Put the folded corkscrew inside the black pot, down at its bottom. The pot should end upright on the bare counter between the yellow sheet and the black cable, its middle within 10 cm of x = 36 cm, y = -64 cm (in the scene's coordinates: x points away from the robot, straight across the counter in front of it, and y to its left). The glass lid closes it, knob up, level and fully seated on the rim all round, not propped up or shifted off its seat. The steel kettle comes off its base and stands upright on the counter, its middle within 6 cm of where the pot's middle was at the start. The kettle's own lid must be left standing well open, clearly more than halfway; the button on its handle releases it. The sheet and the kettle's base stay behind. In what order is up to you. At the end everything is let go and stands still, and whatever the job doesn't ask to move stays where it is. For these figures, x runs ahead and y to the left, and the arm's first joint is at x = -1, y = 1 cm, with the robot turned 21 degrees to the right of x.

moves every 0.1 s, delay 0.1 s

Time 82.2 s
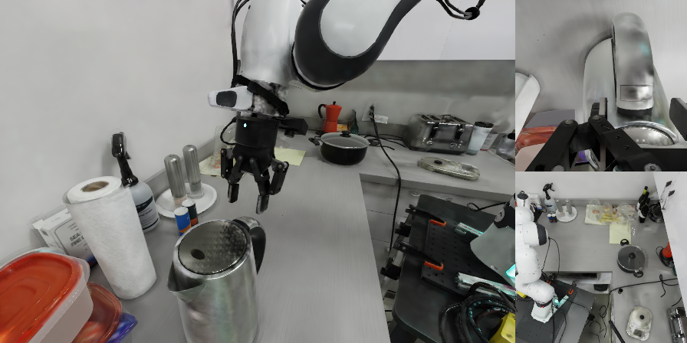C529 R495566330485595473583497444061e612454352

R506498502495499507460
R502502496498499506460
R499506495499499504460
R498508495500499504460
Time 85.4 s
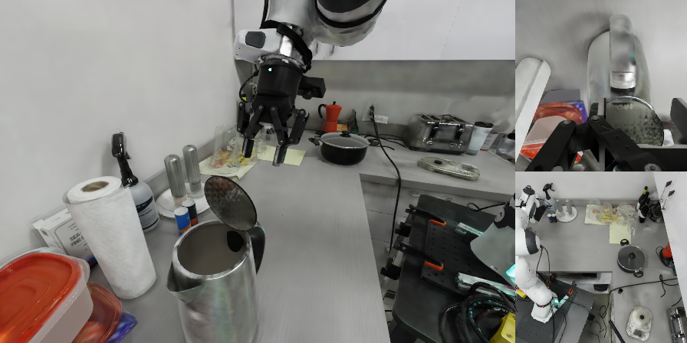C529 R502546338479593468583499444068e627446343

R500497501498499502515
R499497501498499502507
R500497501
R500498501
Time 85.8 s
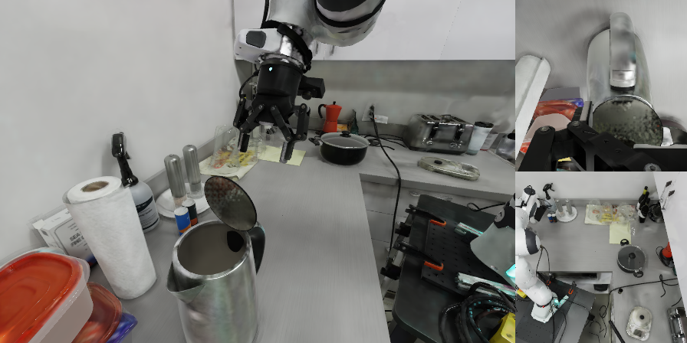C529 R502546338478592467583499444087e627446343

hold
hold
hold
hold
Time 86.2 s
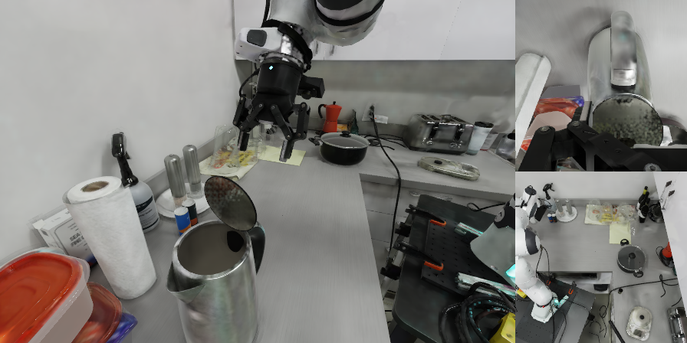C529 R502545338478592466583500445087e627446343

hold
hold
hold
hold
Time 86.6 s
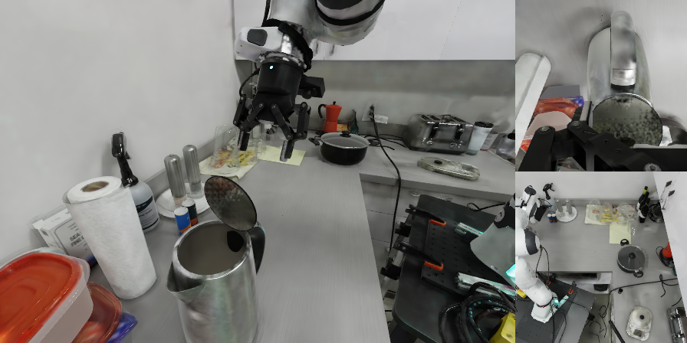C529 R502545338478592466583500445087e627446342

hold
hold
hold
hold
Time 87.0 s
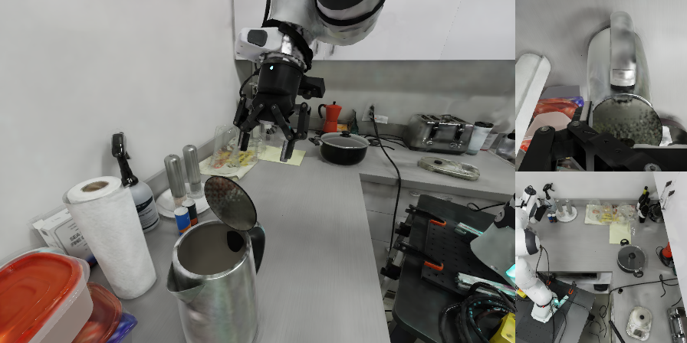C529 R502545338478592466583500445087e627446342

hold
hold
hold
hold
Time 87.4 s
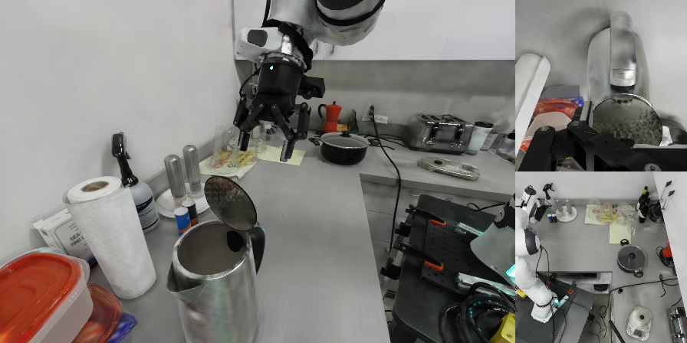C529 R502545338478592466583500445087e627446342

done
